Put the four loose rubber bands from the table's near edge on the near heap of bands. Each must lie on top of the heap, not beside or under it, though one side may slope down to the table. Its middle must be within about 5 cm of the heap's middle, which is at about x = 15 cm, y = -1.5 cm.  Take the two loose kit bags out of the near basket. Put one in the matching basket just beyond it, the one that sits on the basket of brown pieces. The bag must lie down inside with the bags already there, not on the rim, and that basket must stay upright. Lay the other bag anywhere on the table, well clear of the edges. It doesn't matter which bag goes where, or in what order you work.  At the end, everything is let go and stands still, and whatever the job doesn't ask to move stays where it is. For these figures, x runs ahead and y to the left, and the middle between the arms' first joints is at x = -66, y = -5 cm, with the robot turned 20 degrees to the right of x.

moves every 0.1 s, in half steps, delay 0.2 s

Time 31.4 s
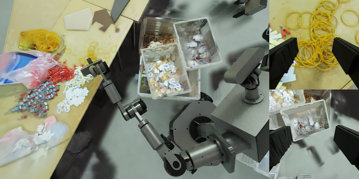C577 R656699418481596522510479597072e716675423 L426751352474583550588499547065e492704261

L551454548508506503506
L536472534506504503500
L508494509
hold
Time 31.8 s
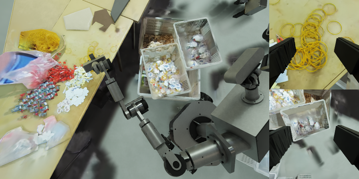C577 R656699418481596522510479597072e716675423 L433743359474580554589498545072e494704263

hold
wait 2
L529504536504504501500e520502514
L601512611513514507500e562508540
L668516660521522510500e596514555
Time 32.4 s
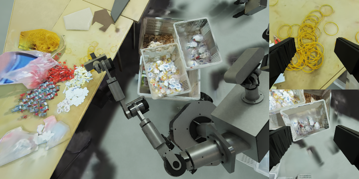C577 R656699418481596522510479597072e716675423 L434744360473579554589499545072e498705265

L655514626517520506500e582514540
L575508553507510501500e538504519
L515502510
hold
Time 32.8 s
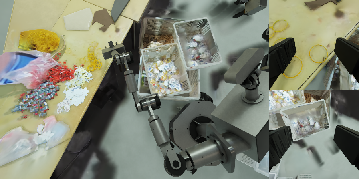C577 R656699418481596522510479597072e716675423 L461747385477572566594499534072e510706272

hold
hold
L500512500
L501524501
L501530501497498500500
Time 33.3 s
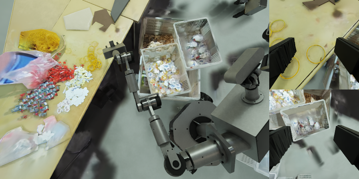C577 R656699418481596522510479597072e716675423 L461747385477571567594499534072e510707272

L501528501
L503522500
L501516501
L500516500
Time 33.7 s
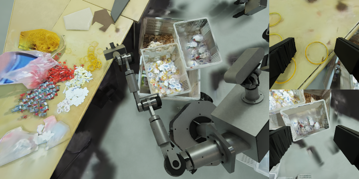C577 R656699418481596522510479597072e716675423 L460753385476572565594499535072e511707272

L500510500500500500490
L500504500500500500490
L500502500500500500486
L500500500500500500488
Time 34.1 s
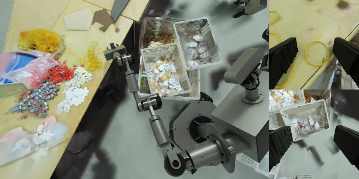C577 R656699418481596522510479597072e716675423 L460754385476572566594499535063e511707272

L501502499500500500486
L500500500500500500488
L500490500
L500476500
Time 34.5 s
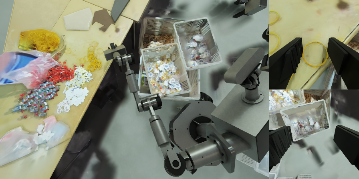C577 R656699418481596522510479597072e716675423 L460754386476571566594499535045e511707272

L476462476
L451452450500500500507
L462470467
L489494491
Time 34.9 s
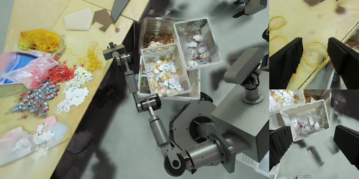C577 R656699418481596522510479597072e716675423 L456747381476572566594500534045e509708271

hold
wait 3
L468508470e482512481
L395520402500500497500e443534439
L344520347e416542406
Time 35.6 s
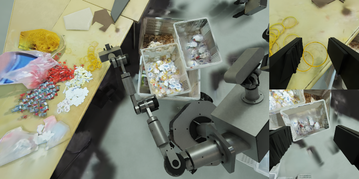C577 R656699418481596522510479597072e716675423 L453746378477571566594499534045e504711265

L372508367501498501500e434532416
L444500437e473516459
L489502486
hold
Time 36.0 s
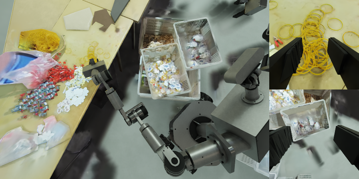C577 R656699418481596522510479597072e716675423 L429749353476571566594499535045e494716254

hold
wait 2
L501502501500500500514
L501504501500500500509
L500504500500500500509
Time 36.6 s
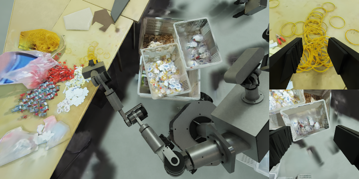C577 R656699418481596522510479597072e716675423 L429749353476571566594499535054e494716253

L500502500500500500508
L501494501500500500505
L500488500
L525470526496494499507
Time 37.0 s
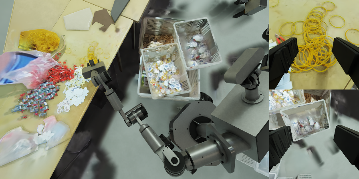C577 R656699418481596522510479597072e716675423 L429750353476571566594499534065e494715254

L550454551494488497506
L565444566494488497500
L562446563492488497500
L560442564492490497500
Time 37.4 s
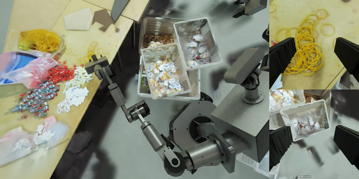C577 R656699418481596522510479597072e716675423 L438742361474575561591498541072e498710262

L560444564492488497500
L535464538497492500500
L511486511
hold
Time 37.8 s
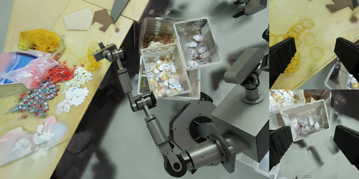C577 R656699418481596522510479597072e716675423 L449731374471578556588499548072e503699272

hold
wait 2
L500512500
L500524500
L499530499
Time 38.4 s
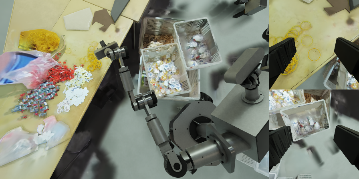C577 R656699418481596522510479597072e716675423 L449733373471578555588499548072e504699273

L499528499
L501530499
L501530499
L499530499
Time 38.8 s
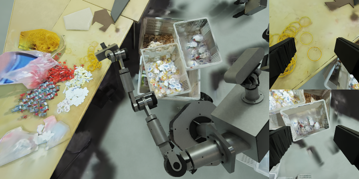C577 R656699418481596522510479597072e716675423 L449739373471578555588499548072e505701272

L499520499
L499520499
L499524499499500499500
L500530497
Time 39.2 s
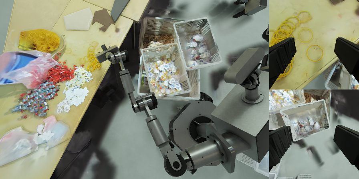C577 R656699418481596522510479597072e716675423 L449744373471578555588499548072e505703271

L499528499
L499530499
L500530500
L500530497
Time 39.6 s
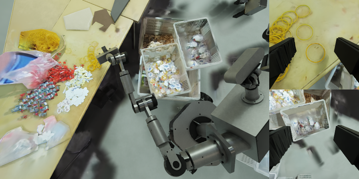C577 R656699418481596522510479597072e716675423 L449750372471579555588499548072e505705270

L500518497
L500514500
L500514500
L500508500500500500490
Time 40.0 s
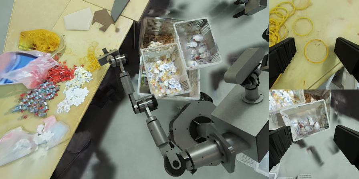C577 R656699418481596522510479597072e716675423 L448755372471579554588499548072e505706270

L500502500500500500490
L500502500500500500486
L500502500500500500488
L499502499500500500486
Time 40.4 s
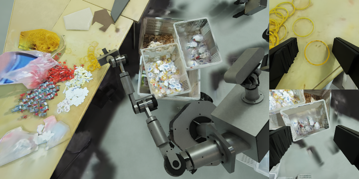C577 R656699418481596522510479597072e716675423 L448755373471578555588499548056e505706270

L500502500500500500488
L500488500
L501476499
L478464477
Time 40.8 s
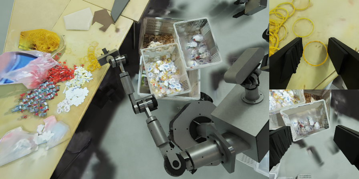C577 R656699418481596522510479597072e716675423 L448755372471579555588499548045e505706269

L454456456500502500506
L441454446
L441452446
L465472470
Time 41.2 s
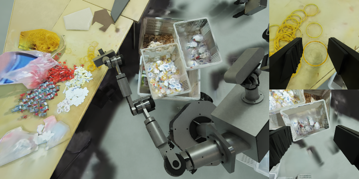C577 R656699418481596522510479597072e716675423 L441746365471579555588499547045e501706267

L490492493
hold
hold
hold
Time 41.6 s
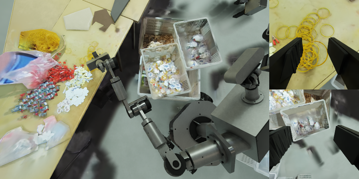C577 R656699418481596522510479597072e716675423 L436742360471579555588499548045e497707264

hold
L494510494
L489518489
L486522486501498499500
L485520484
L486520483
L486520486
